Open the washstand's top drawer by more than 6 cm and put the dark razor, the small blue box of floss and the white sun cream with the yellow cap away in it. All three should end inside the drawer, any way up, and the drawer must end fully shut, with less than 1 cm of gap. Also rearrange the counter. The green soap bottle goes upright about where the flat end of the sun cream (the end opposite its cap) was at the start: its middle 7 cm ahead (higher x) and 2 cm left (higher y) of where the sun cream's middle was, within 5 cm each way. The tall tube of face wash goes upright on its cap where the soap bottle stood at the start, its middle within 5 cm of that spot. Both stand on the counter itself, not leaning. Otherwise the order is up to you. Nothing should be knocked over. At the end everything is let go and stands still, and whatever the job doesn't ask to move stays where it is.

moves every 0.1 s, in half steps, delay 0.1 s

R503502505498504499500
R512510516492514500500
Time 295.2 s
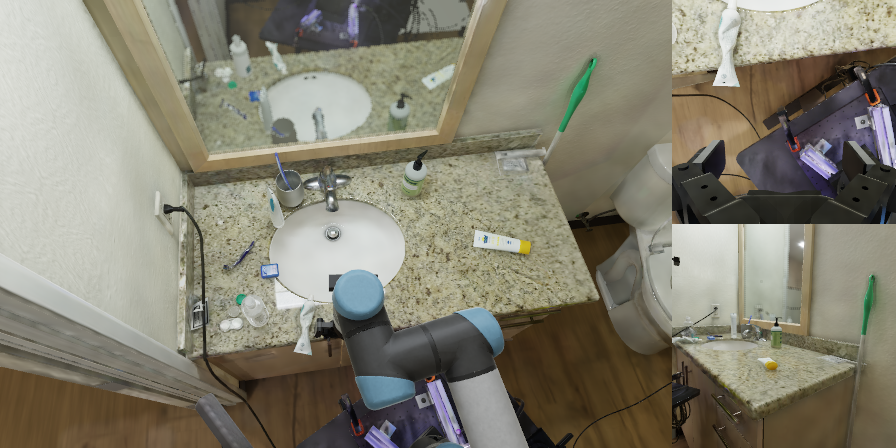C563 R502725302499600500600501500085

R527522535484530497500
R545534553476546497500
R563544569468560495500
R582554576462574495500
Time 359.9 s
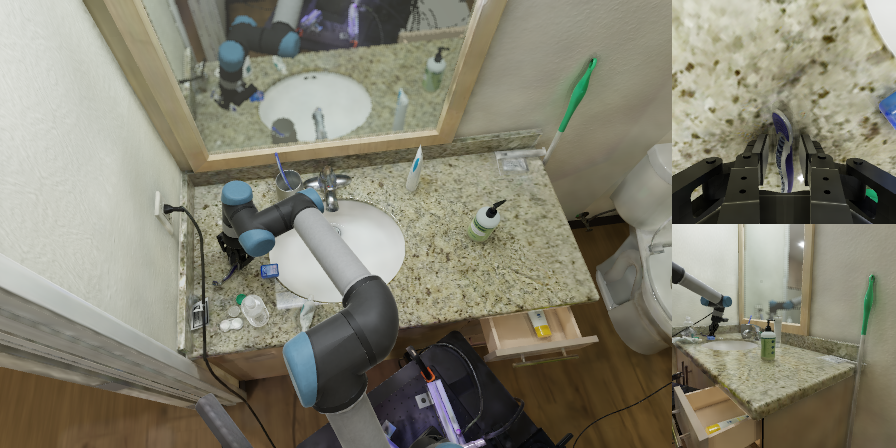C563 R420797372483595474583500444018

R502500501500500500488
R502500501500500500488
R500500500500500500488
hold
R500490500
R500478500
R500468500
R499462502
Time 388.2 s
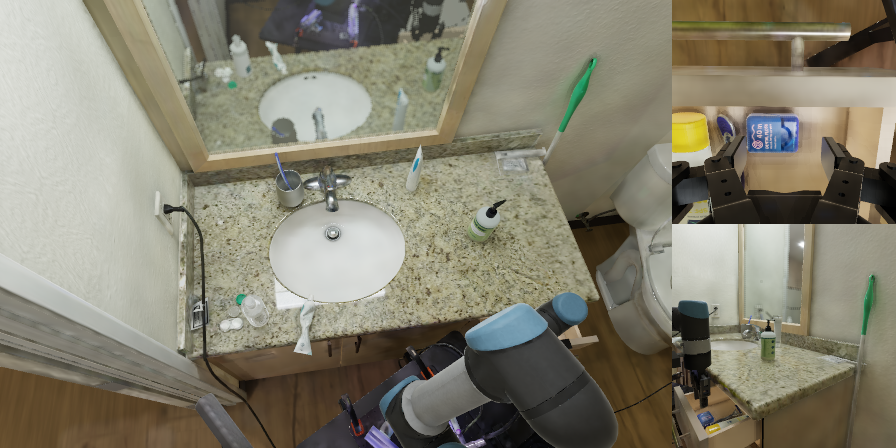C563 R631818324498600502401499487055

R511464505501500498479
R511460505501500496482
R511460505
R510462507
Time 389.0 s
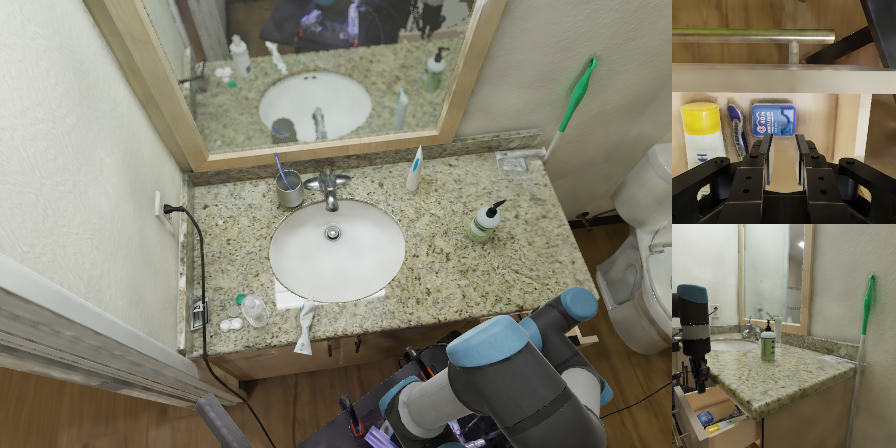C563 R631807324498600503401499487010

R511460505
R511462505
R511472505
R511482505
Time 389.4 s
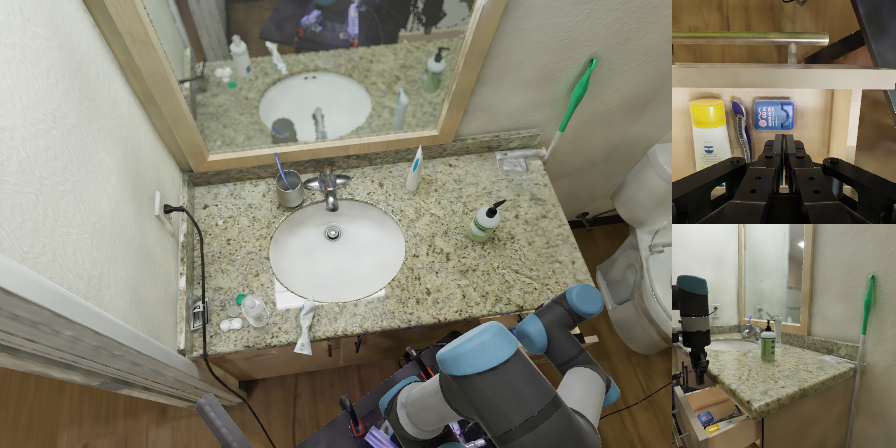C563 R631801324498600502401498487001

R511490505
R511492505
R511492505
R508494502
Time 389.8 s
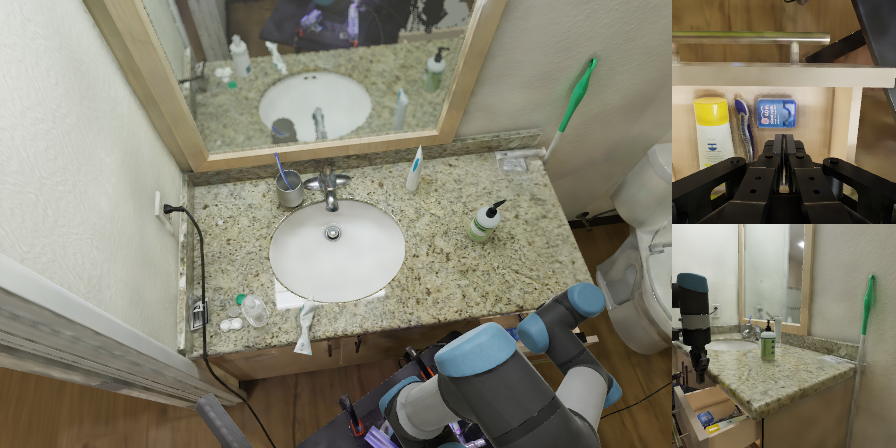C563 R632800325499600503401499487001

R504496501
hold
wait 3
R525510466490500497499
R576526391467500492499
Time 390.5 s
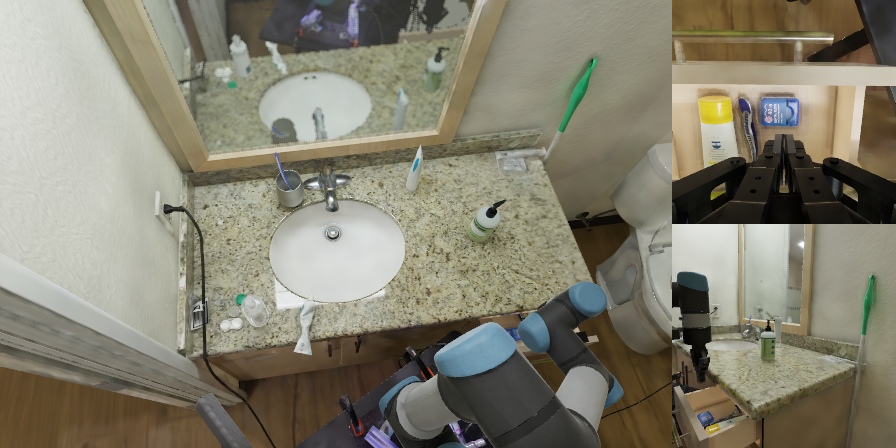C563 R633800325499600502401500487001

R615536321444500492499
R600528329445500494499
R550512406469500499499
R512504474492500500499
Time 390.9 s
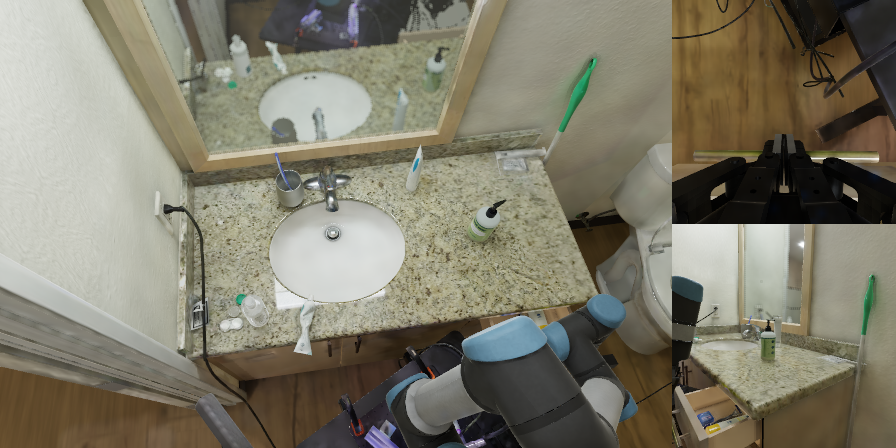C563 R649804299504597474401500487001

hold
hold
R496504499
R496504499
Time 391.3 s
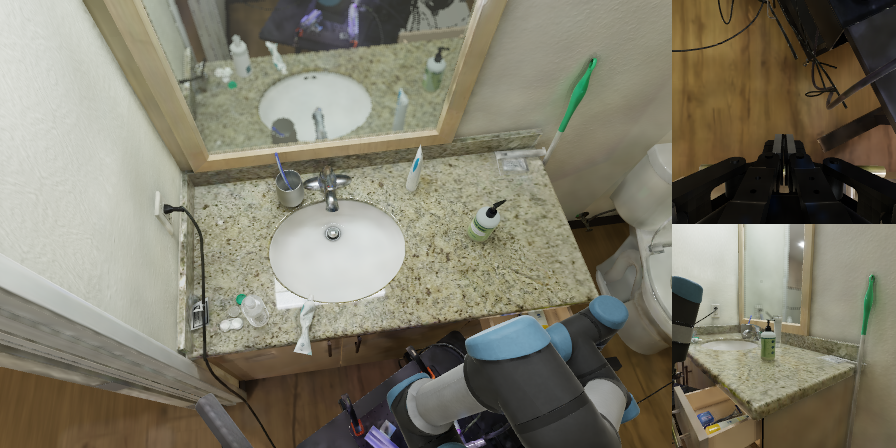C563 R650805297504596473401500487001

R496504499
R496504499
R496502499
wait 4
R500512500
R499524502
R499532504
R498532506
R498532506
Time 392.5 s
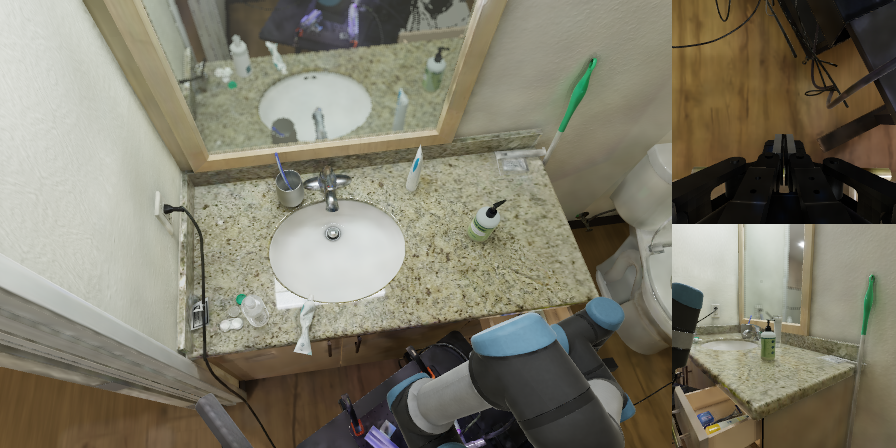C563 R650809298504596473401500487001

R498534506
R496534505
R496534507
R496532507
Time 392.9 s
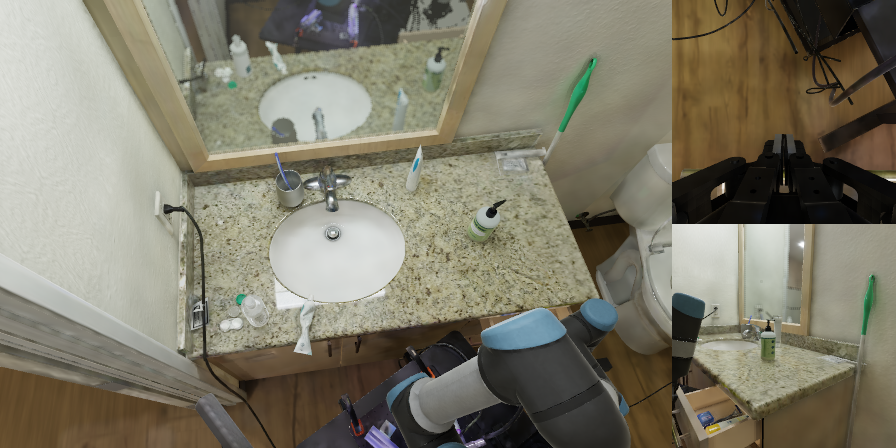C563 R650814299504596473401500487001

R498532508
R497526510
R496522513502500501499
R494514519506500502499
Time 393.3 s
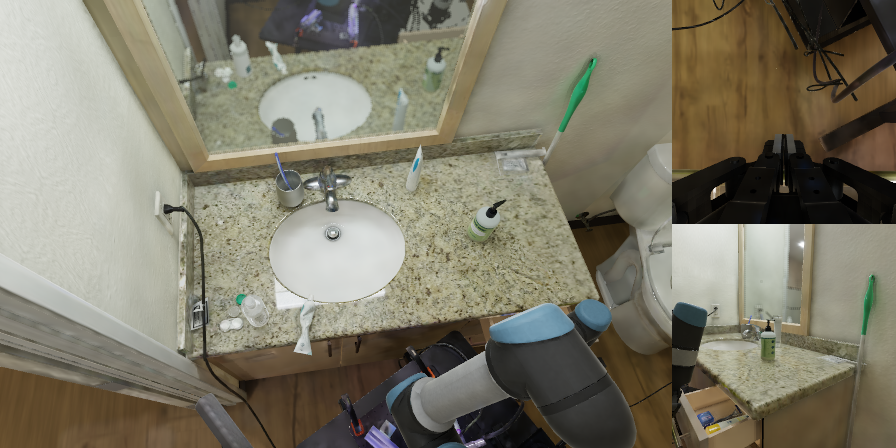C563 R649819300504596473401500487001

R497510524508500500499
R495506530512500501499
R497504532512500501499
R494502534516500503499
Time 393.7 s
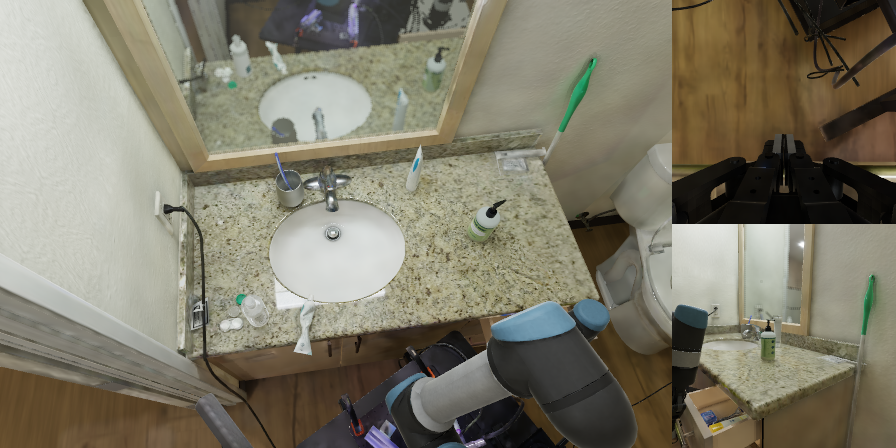C563 R649821304503598478401500487001

R496502534516500503499
R498502537518500501499
R498502537516500501499
R498500535516500501499
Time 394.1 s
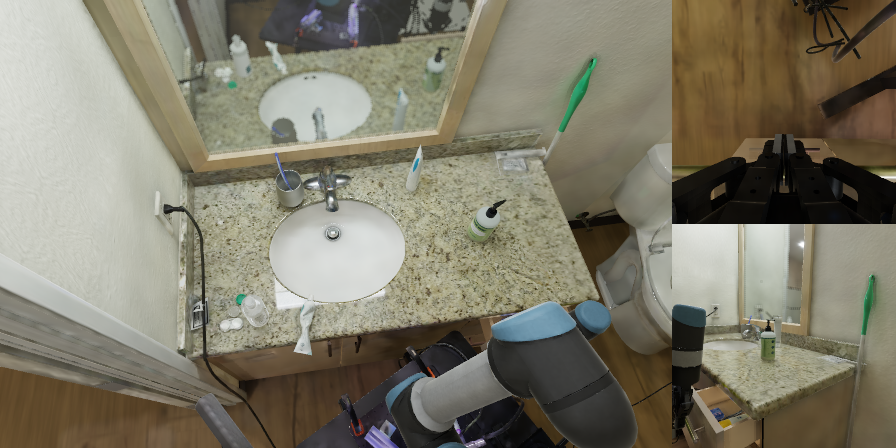C563 R648822310501599488401500487001

R498502535518498503499
R496502534518498503499
R496502534518500503499
R496502534518500501499
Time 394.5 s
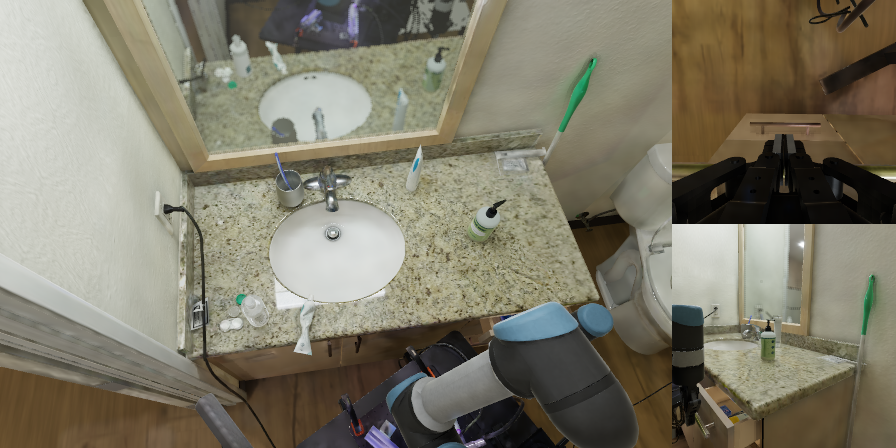C563 R647822316500600499401500486001

R496504534518500501499
R496504534520500502499
R494504534520500504499
R494504534522500504499
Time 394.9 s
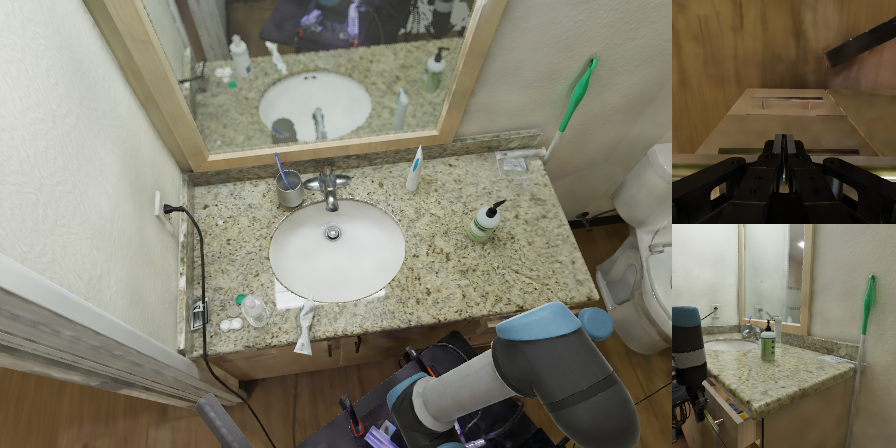C563 R646822322499599511401500486001

R494504534522500504499
R495506532522500502499
R495506532522500502499
R495504532522500502499
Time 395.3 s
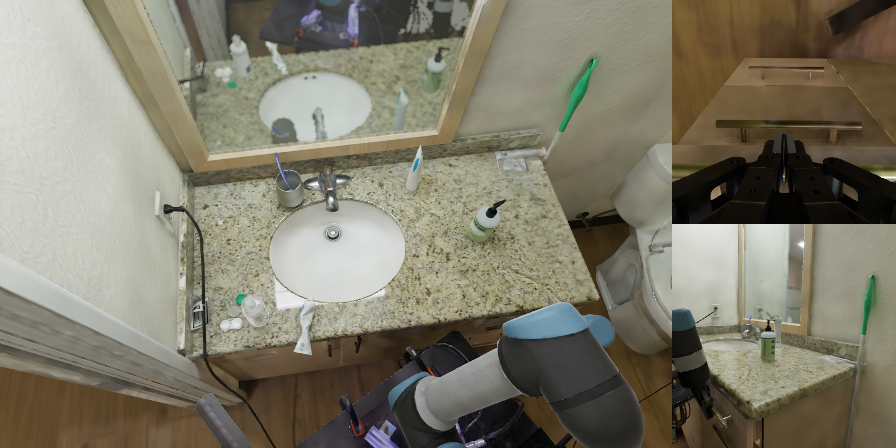C563 R646823328497597524401500486001

R496504534522500504499
R497502524516500503499
R497502516508500502499
R500500508
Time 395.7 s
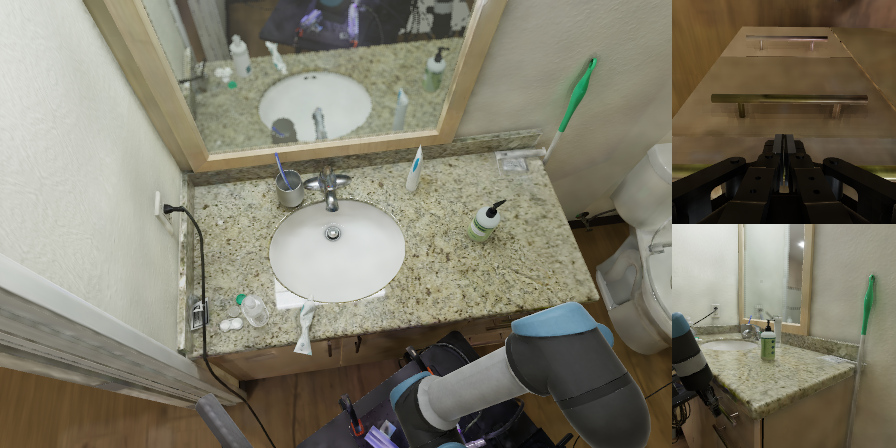C563 R645823333495593536401500487001

R499502510502500501499
R502500509
R502498507
R504490495494500498499
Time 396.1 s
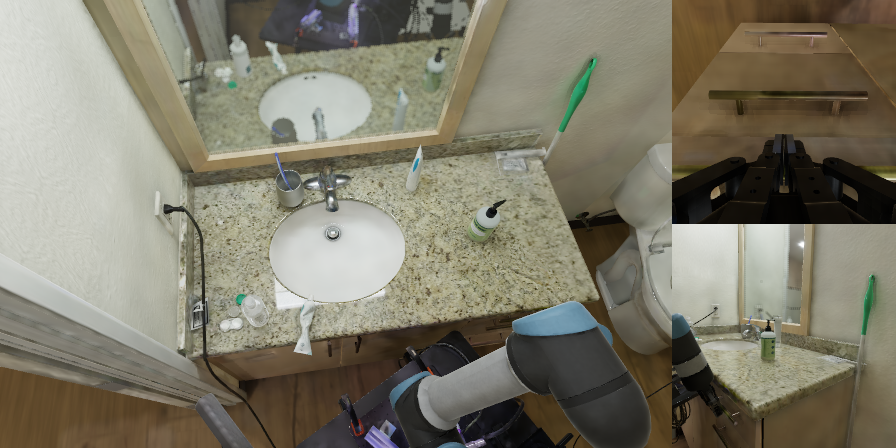C563 R644824334495593537401500487001

R504482487486500498499
R506472481480500496514
R508468486480500496508
R510466488485500495522
